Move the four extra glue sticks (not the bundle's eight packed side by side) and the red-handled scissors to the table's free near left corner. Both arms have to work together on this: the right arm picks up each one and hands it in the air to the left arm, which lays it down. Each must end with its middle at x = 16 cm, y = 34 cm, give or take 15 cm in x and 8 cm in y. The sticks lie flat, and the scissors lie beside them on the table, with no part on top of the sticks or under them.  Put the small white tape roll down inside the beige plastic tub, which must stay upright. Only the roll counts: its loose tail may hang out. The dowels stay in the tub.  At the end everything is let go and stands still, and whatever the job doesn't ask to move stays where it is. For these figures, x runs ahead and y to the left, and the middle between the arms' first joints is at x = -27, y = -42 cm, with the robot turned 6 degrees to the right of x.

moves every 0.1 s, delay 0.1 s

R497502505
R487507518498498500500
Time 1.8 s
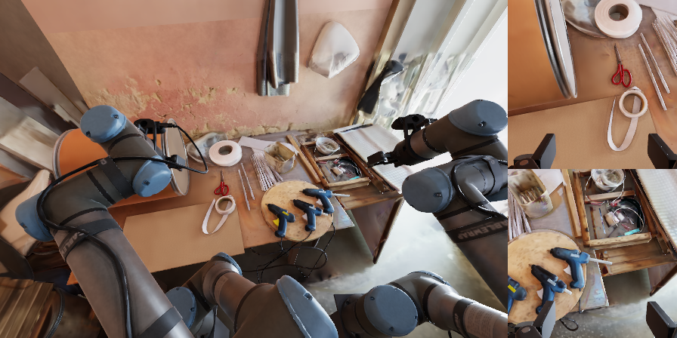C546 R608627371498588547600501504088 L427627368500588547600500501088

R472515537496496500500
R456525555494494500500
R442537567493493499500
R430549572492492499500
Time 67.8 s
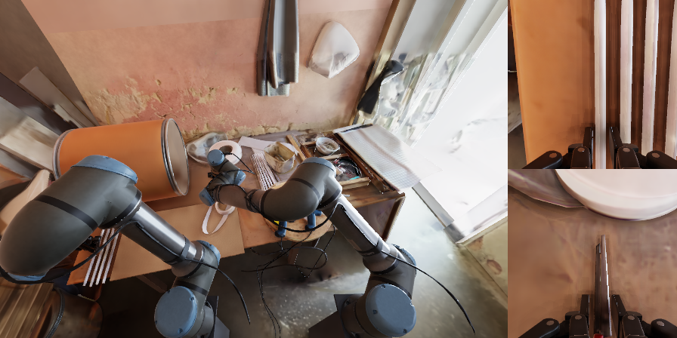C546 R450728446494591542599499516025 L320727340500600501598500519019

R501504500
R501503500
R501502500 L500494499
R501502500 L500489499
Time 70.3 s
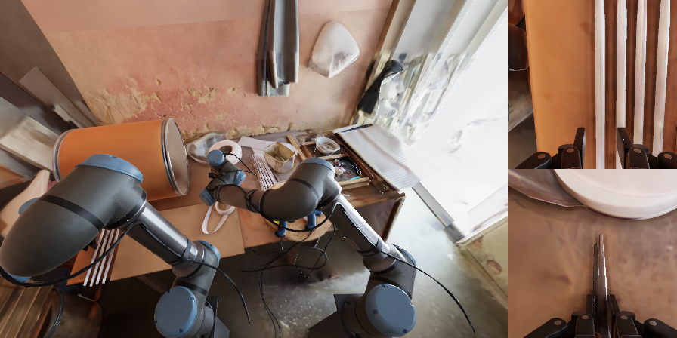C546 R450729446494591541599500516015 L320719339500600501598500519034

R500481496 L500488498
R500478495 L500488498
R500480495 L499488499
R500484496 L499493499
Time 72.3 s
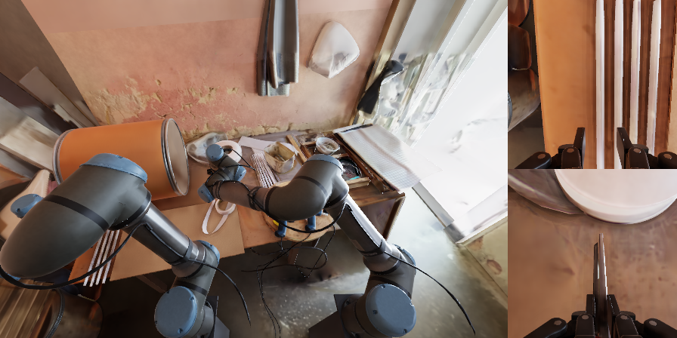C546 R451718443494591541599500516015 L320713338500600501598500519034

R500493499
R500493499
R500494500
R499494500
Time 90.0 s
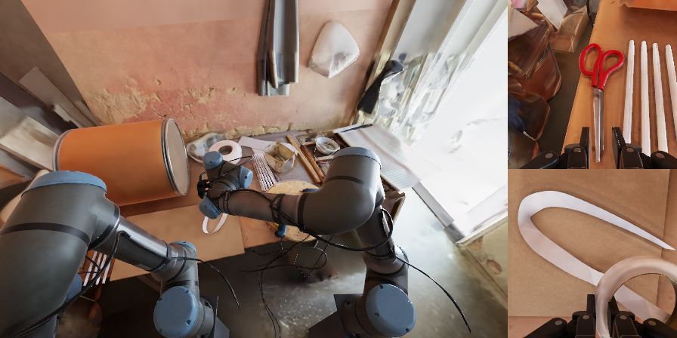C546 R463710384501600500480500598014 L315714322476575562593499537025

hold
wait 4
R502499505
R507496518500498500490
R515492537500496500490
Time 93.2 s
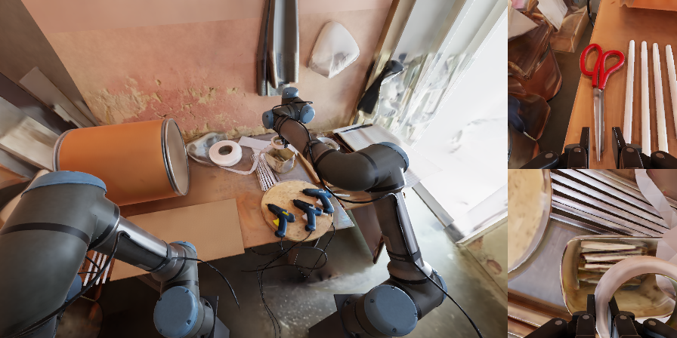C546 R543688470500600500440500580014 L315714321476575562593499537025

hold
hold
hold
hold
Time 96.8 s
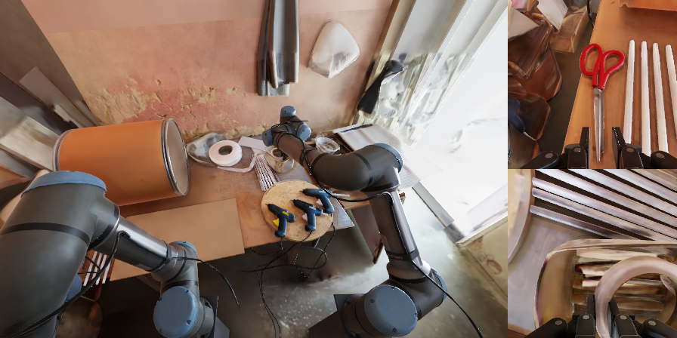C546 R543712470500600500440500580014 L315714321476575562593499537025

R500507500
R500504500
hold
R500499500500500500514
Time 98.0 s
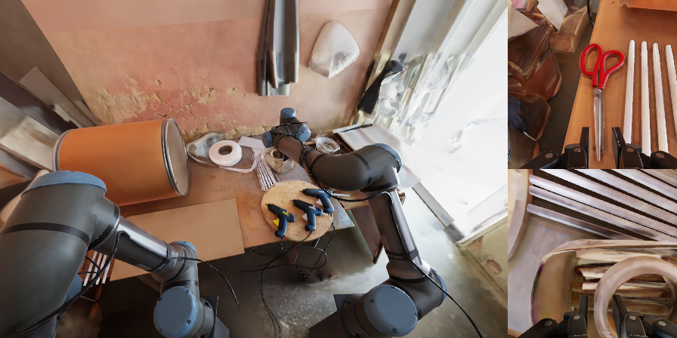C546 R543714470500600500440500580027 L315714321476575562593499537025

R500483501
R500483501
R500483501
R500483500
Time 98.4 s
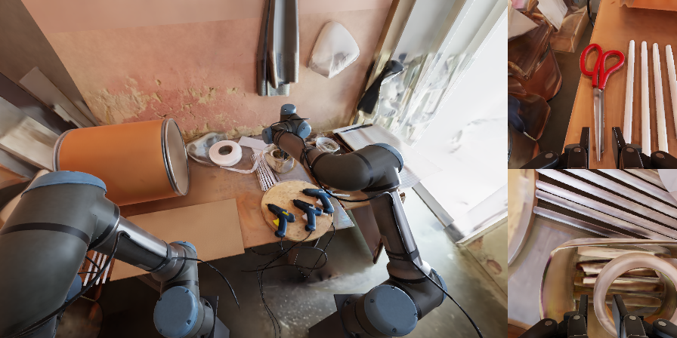C546 R543708470500600500440500580027 L315714321476575562593499537025

R500483500
R500483500
R500483501
R500483500
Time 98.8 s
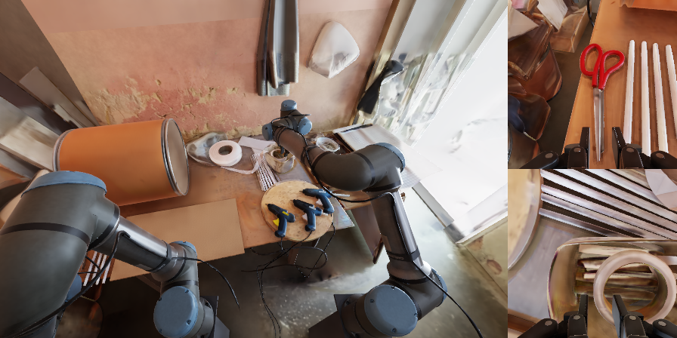C546 R543703470500600500440500580027 L315714321476575562593499537025

R500483500
R500483500
R499483501
R499483500
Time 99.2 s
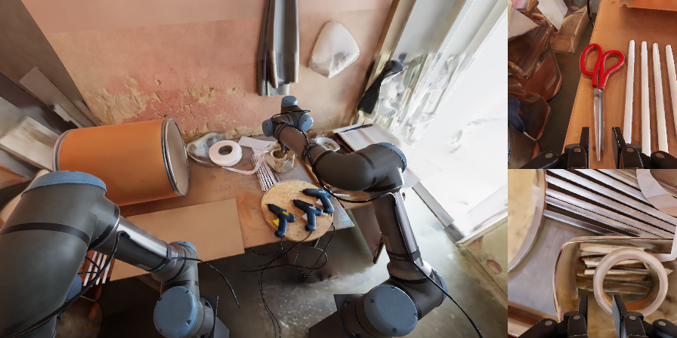C546 R543697470500600500440500580027 L315714321476575562593499537025

R500484500
R500484500
R500483500
R500488500
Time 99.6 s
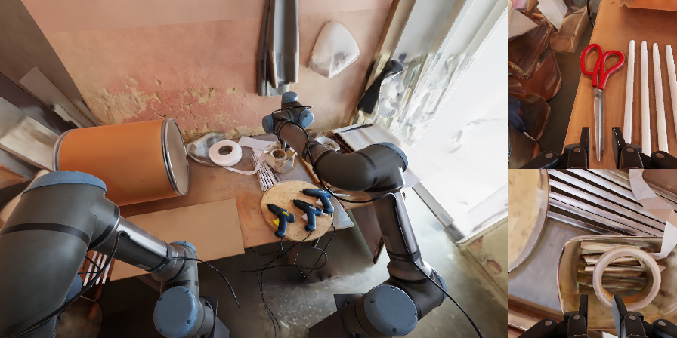C546 R543693470500600500440500580027 L315714321476575562593499537025

R500493500
R499498500
R500498500
hold
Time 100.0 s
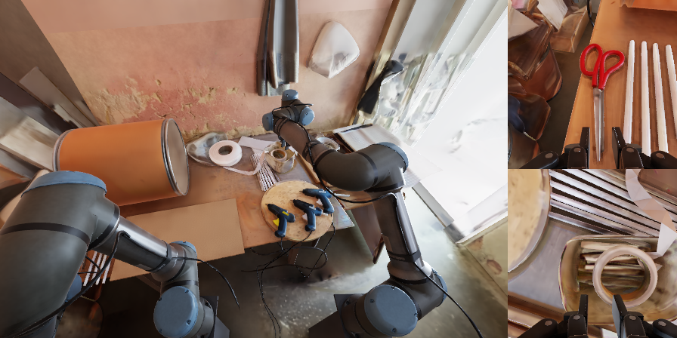C546 R543691470500600500440500580027 L315714321476575562593499537025

hold
hold
hold
hold
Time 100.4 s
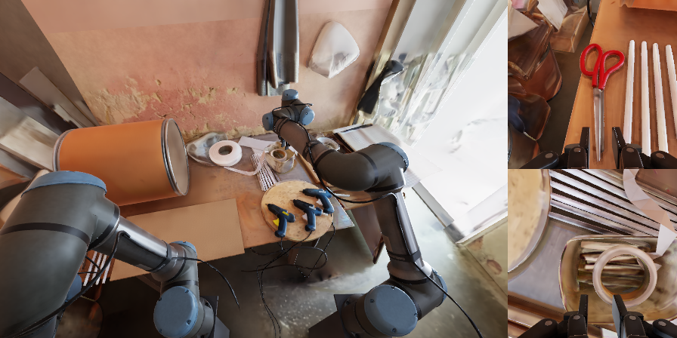C546 R543691470500600500440500580027 L315714321476575562593499537025

hold
hold
hold
hold
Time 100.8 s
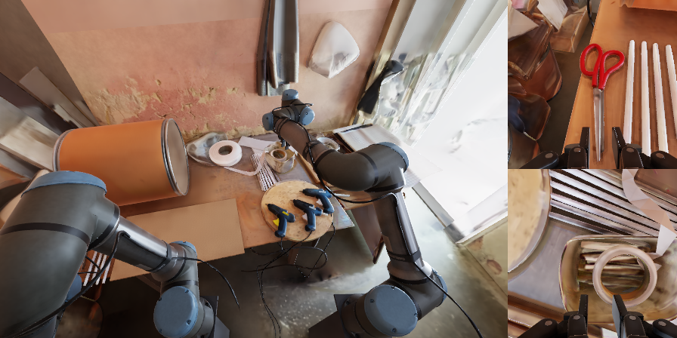C546 R543691470500600500440500580027 L315714321476575562593499537025

hold
hold
hold
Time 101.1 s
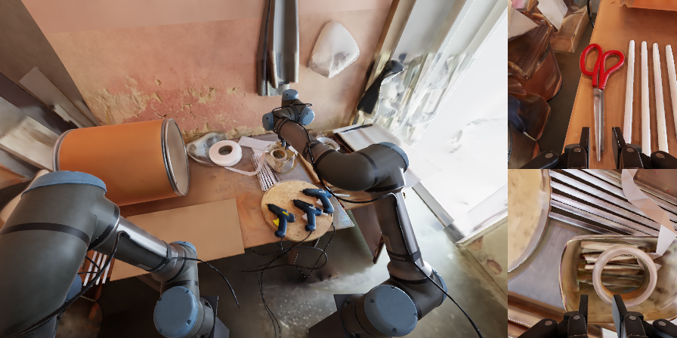C546 R543691470500600500440500580027 L315714321476575562593499537025

hold
hold
hold
hold
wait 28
done
